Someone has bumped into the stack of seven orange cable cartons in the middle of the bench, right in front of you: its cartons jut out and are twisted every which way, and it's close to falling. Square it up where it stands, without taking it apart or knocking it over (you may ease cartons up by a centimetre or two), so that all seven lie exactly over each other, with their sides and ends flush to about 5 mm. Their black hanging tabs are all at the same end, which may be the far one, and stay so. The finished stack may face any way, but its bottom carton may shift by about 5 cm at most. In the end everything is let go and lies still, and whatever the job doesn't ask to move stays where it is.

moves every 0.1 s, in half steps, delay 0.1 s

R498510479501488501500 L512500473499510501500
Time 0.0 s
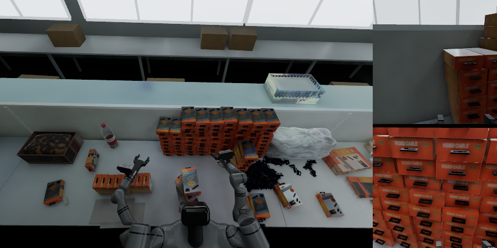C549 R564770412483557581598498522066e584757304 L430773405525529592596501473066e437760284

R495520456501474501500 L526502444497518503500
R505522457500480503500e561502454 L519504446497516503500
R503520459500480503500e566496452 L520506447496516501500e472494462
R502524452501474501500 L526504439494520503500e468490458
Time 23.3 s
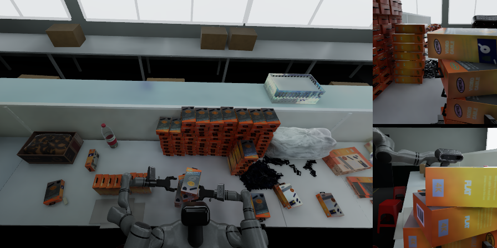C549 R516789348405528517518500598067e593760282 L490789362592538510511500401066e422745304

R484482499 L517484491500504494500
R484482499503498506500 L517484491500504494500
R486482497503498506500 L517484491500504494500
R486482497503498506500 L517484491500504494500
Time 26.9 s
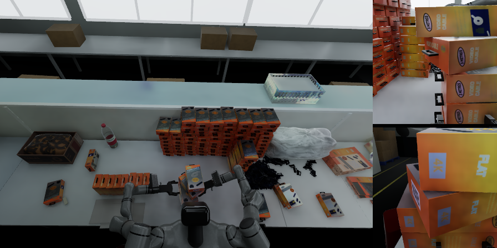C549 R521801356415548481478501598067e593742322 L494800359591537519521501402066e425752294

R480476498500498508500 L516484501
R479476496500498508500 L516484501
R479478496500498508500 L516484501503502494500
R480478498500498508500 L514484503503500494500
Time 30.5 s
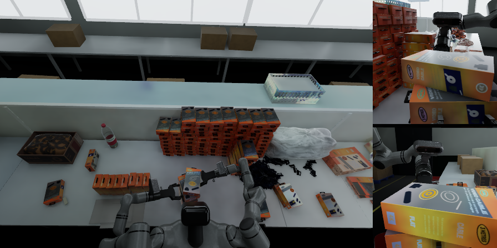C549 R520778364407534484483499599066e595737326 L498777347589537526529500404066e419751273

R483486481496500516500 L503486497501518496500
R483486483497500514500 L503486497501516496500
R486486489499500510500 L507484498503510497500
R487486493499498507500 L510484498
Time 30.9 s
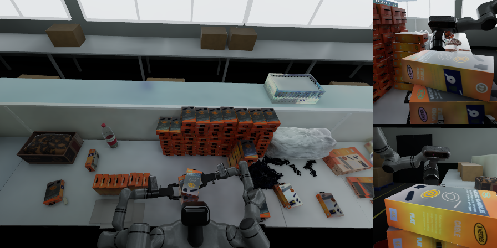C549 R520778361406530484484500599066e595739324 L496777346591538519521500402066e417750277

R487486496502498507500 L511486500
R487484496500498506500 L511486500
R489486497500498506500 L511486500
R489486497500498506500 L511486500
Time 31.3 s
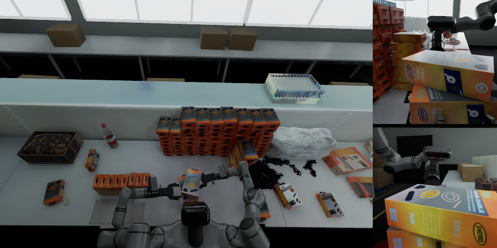C549 R520778361406529484483500599066e595739324 L496777346591538519521500402066e417750278

R487486496 L511486500
R487486496 L511486500
R489486497 L511486500
R489486497 L511486500
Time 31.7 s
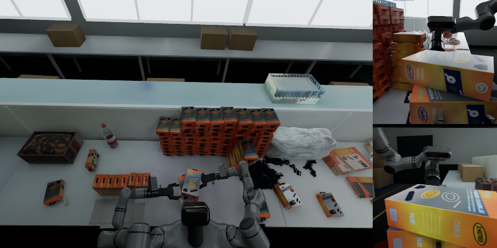C549 R520778361406529484483500599066e595739324 L496777346591538519521500402066e417750278

R490494499 L508494500
R492504500500500503500 L506502500500498497500
R500504503499502501500 L500504500
R506506506500504500500 L493504502500498500500
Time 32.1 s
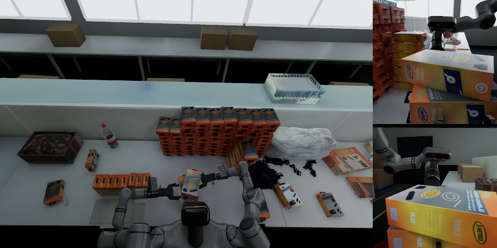C549 R520778362405528484484500599066e596740322 L496778346591537520521500402066e417749278

R528500491501514496500 L485480519
R548492476500526494500 L477458539
R550498476501524496500 L482458536
R542488474500526494500 L497462538
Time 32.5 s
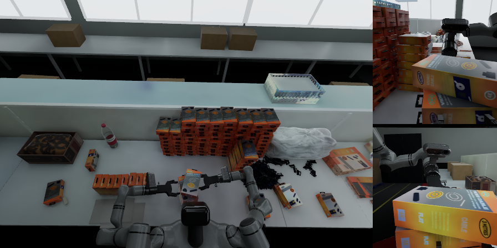C549 R526777358405531496496500600066e605745309 L493772352590537521522500403066e415747283

R540474467498530493500 L505458549
R535484472501522496500 L505466541
R508476480500522494500 L518486542
R484456479498528493500 L532498553
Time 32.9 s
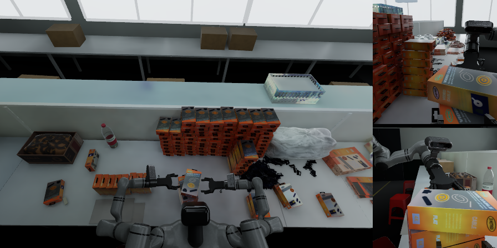C549 R530771353407535513514502599066e611748291 L494767361590538521522500403066e414745292

R485462480503522494500 L533496543
R491486495503510497500e491510472 L526494514500504497500
R489498503e486512497 L521498495
R486492500 L520492488499504499500
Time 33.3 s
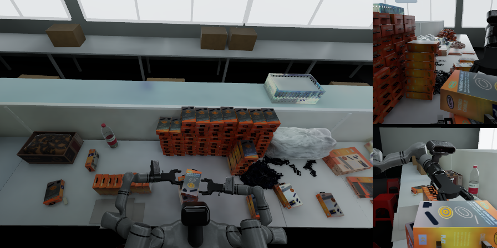C549 R527766350410537522524500597066e612749283 L500766365591537519521500402066e417744298

R489484497501498504500 L517484486500506497500
R486480497501490504500 L511482480500506497500
R484480499501482504500 L505480477
R479482499501472504500 L499484472
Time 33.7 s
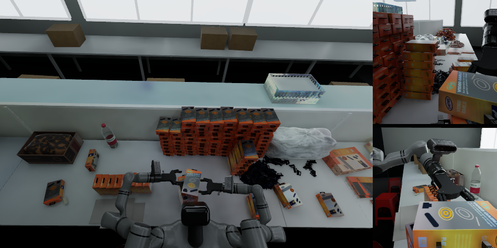C549 R527766351409538517518500598066e611749288 L499766364590538519520500402066e416744297

R476484499500466506500 L494486469500502494500
R480486498501476504500 L500486477
R480486498501480504500 L502488480
R480488498500476506500 L501488479
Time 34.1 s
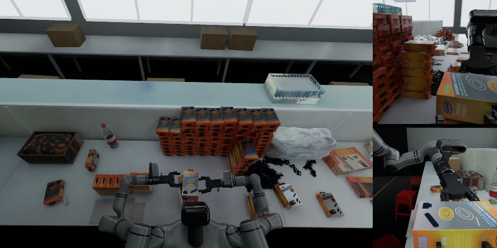C549 R525765351407538501501500600066e611746300 L497765360591538519520500402066e415744294

R479486499499476504500 L500486480
R483486498500486503500 L504486487
R483486498501486504500 L503488489
R482488496501482504500 L503488486501500496500
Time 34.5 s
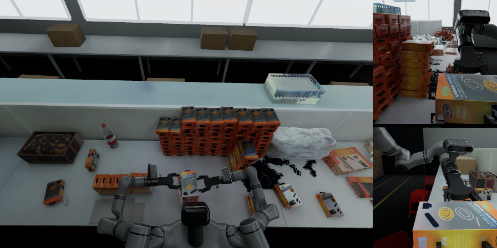C549 R523765352408537490489500599066e608742310 L496765358591538518520500402066e414744291

R480488498500478503500 L500486486
R480488498500480503500 L501488487
R484486496501490504500 L504488493
R489488495500496506500 L507488496
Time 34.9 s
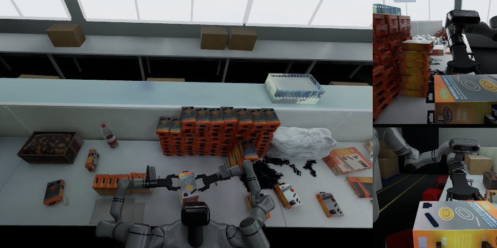C549 R521765352410538480479500598066e605739317 L494765356591538520521500402066e413745289

R490488493500496506500 L510486496
R490488493 L510486496
R490488493 L510488496
R490488493 L508488497
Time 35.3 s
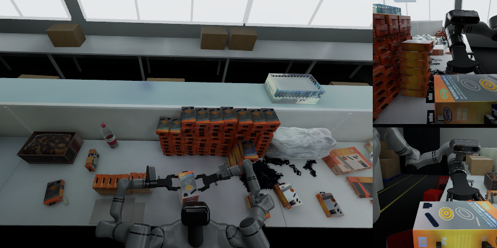C549 R521765352410538480478500598066e605739317 L494765356591538519521500402066e413745289

R491488495 L508488497
R491488495 L508488497
R491496495 L508496497
R494504494500498503500 L507502496
R500506497500500500500 L500504497500500500500
R504504501 L494504497
R533510504501504493500 L469508484499498507500
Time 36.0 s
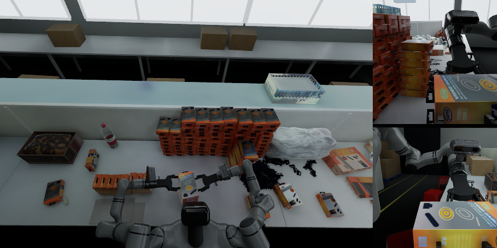C549 R522766352409537480478500598066e606739317 L494766356591537519521501402066e412744287

R559514504501506484500 L444514471495498514500
R572518506502508483500 L433516469495500517500
R548512505503506489500 L454512478497500511500
R550512503501506487500 L454510478497500511500
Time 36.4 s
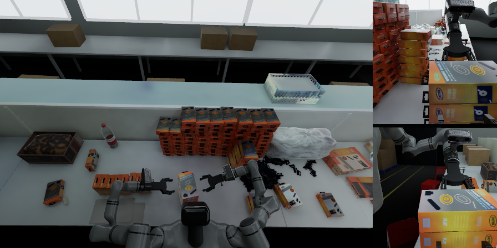C549 R533769353413546484482500598066e611736315 L483769350587546519521500402066e408740283

R562514504503506486500 L444512471497500514500
R568518507502506483500 L439514469498498517500
R548512505501506487500 L456512477497500511500
R541508503501506490500 L463510481497500509500
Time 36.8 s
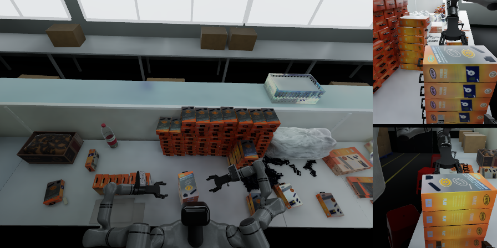C549 R544771354417555488486501599066e615733312 L473772345582555518521500402066e405736279

R540510502503504491500 L464508482497498509500
R535510504501504493500 L467506482497500509500
R528508502500504494500 L474504486499500507500
R526506502500502494500 L479504491
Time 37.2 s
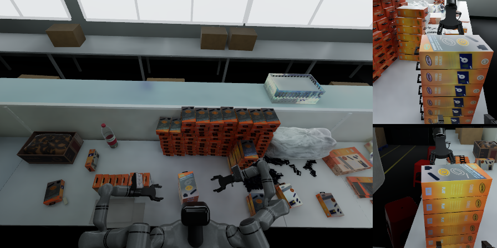C549 R551773354420559490488500599066e618731311 L467773342579559517521500402066e403733276

R521504501500502494500 L481504490499500504500
R517504502 L484502493
R514504503501502496500 L486502495499500504500
R516504501 L487504493
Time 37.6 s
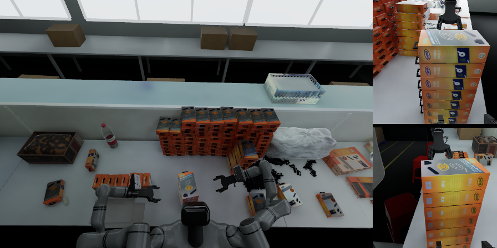C549 R554774354422562491489501599066e619730310 L464774340577562516521500402066e402732275

R516504501501502496500 L484502493500500503500
R513504501 L489502495
R506502503e496506499 L496500499
Re494508500
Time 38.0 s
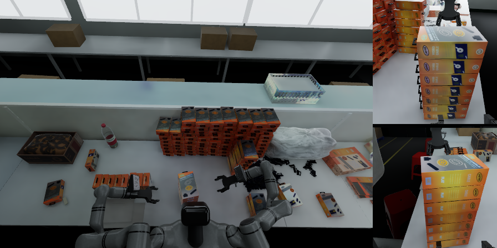C549 R557774355423563492490500600066e619729310 L462774339576563516521500402066e401731274

hold
hold
hold
hold
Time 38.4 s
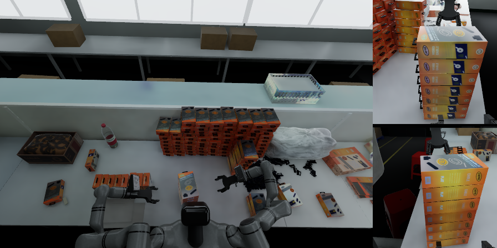C549 R556774355423563492490500599066e619730310 L462774339576563516521500402066e401731274

hold
hold
hold
hold
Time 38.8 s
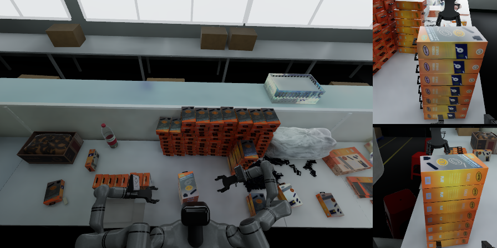C549 R556774355423563492490500599066e619730310 L462774339576563516521500402066e401731274

hold
hold
hold
hold
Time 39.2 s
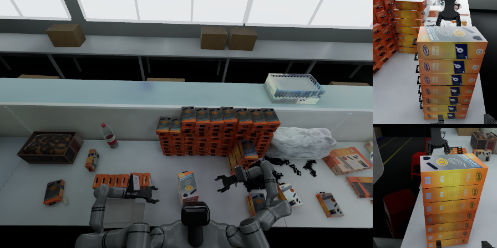C549 R556774355423563492490500600066e619730310 L462774339576563516521500402066e401731274

hold
hold
hold
hold
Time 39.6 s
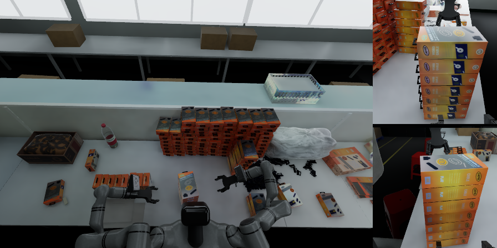C549 R556774355423563492490500600066e619730310 L462774339576563516521500402066e401731274

done
